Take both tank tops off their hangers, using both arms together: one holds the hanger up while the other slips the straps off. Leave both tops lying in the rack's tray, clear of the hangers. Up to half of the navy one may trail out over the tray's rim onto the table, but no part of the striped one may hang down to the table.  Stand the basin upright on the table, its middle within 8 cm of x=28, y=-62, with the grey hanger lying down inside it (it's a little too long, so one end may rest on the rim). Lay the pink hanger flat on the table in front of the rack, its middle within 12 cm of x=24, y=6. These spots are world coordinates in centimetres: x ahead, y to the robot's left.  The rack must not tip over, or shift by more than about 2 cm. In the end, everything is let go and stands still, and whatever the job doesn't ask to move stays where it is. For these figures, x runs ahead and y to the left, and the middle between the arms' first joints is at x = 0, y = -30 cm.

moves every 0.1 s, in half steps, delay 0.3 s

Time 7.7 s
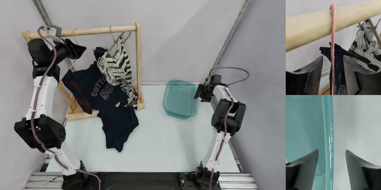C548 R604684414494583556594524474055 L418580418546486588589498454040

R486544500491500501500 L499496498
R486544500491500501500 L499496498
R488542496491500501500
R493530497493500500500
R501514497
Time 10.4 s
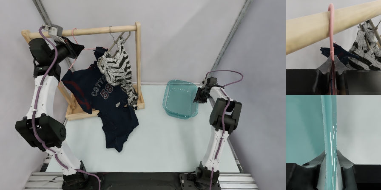C548 R601691414492585552593525474016 L418580419545486588589499454003

R500498500500500500484
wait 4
R500486500 L499484498
R500476500 L499468496
R500466500 L500452493
R500456500 L499448491
R502448503 L496454491
R502442506 L496462491
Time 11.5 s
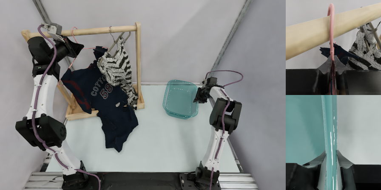C548 R601691414492586551593525474016 L418576418545486588589499454003

R500448510507500500490 L498484497493502497497
R498456511508498502490 L498502501492502498497
R496466512508498502490 L497506502
R496466512508498502490 L497506502
R496466512508498502490 L497504502
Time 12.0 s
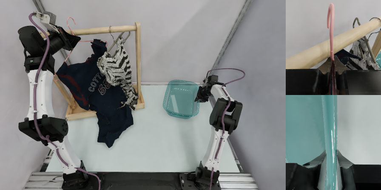C548 R602687413493587549593523472016 L419567416546485588589499454003

R496466512508498502490 L497502502
R497468514510498500490
R497472514510498500490
R498476511508498502490
R498478511508498502490
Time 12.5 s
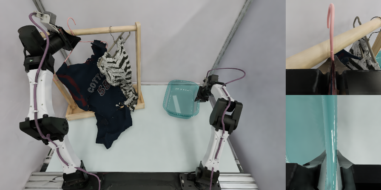C548 R602686413493587549593523472016 L418568417545487588589498454003

R497482509508498502490 L503498498
R497488507
R498496504
R499506503
R501512502
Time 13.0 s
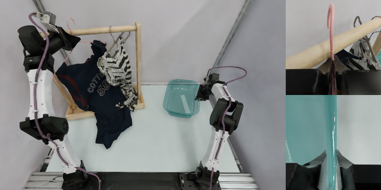C548 R601682414493585551593524474015 L418568417545487588589498454003

R502514499
R502514499
R502514499
R502514496
R502514496
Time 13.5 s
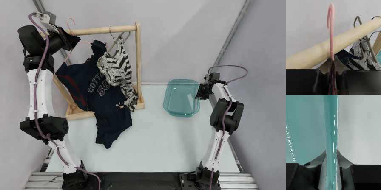C548 R601681415492584553593525475015 L418568417545487588589498454003

R504514495 L501494497
R501514494 L501494497
R503514493494502499490 L501494497
R502512492494502499490 L502494496
R503512493494502499490 L501494497
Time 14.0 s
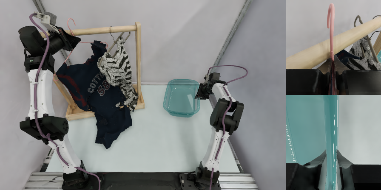C548 R601681415491584554593525475015 L418569417546487588589498454003

R503512493494502499490 L501494497
R498512462494504499490 L498488482
R495512433494508499490 L496484466
R495508421494508499490 L496482459
R497498415495508496490 L494484448
R501492420499510496490 L494486446503498501497
R504492427499510496490 L494494456
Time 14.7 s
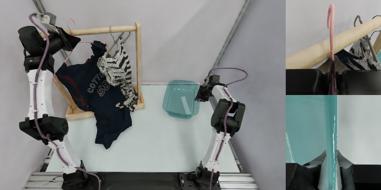C548 R600684410492584553592527472015 L417569416545487588589498454003

R505490422499512496490 L492500464499490498497
R506490423501512494490 L489504473499484498497
R505492429501512497490 L488510482499482498497
R506492423501512497490 L483510490499472498497
R506492423501512497490 L478510496500464500497
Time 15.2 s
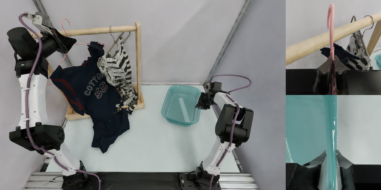C548 R598684392495586551591525466015 L417566406544487589590499456003

R503494430502510499490 L479512502500464500497
R503492426501510497490 L481512504501460502497
R501492424502512499490 L476512504499456503497
R500494430502510499490 L475512505498458501497
R500494425502510499490 L473512504498456501497
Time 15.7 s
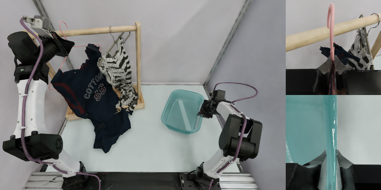C548 R597684376500586551588524460015 L415567403529487595595497470003

R500496425502512499490 L470518501497452499497
R499498431500510500490 L472520502496456501497
R498498426500510500490 L471520500496454501497
R497498422497510499490 L468518500497452502497
R495500426497510499490 L470522499496454501497
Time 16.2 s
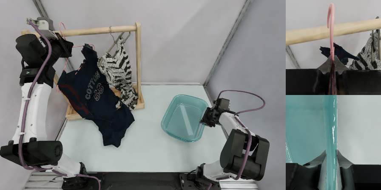C548 R596684360504586552585524453015 L414568402507487599600498492003

R492502418496508501490 L471520496497452502497
R494506420496508501490 L469516494497452502497
R495508428495506503490 L471514493498456501497
R494514434492504503490 L471510493498454501497
R492520445492502503490 L471512493498452501497
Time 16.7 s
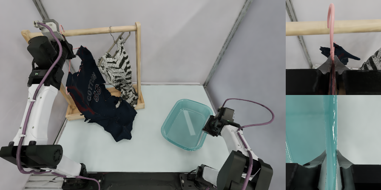C548 R596683347510584553582523447015 L411571402484489598599499516003

R490522454492500503490 L474508494501456502497
R490530463491498504490 L473512496501454502497
R491534472491496504490 L470512499501454502497
R493538478489494502490 L473516504500456500497
R495536482491494501490 L480516509500466500497
